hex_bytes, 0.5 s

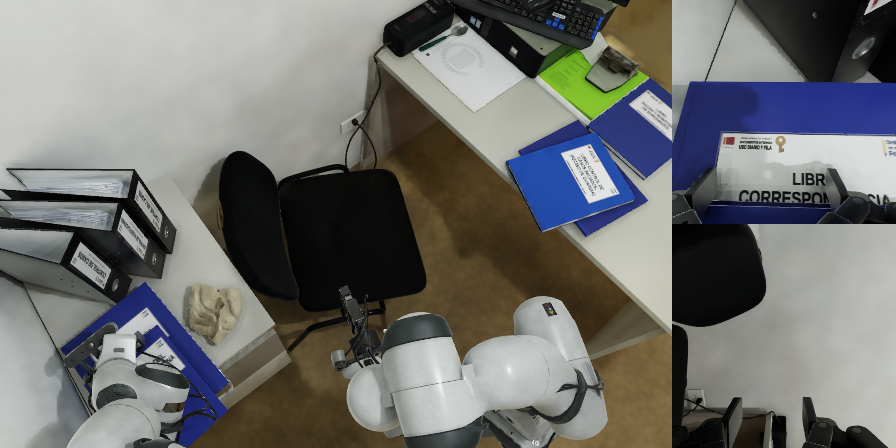R 22 1309 357, -37 0 93, 1 -100 0, 54. L -535 1307 212, -40 83 40, 73 1 69, 89. Camera 1358, 0 92 39, 100 0 0

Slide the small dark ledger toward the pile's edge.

AE781F6B78059AB7F76618D87FE7537FE80180700A
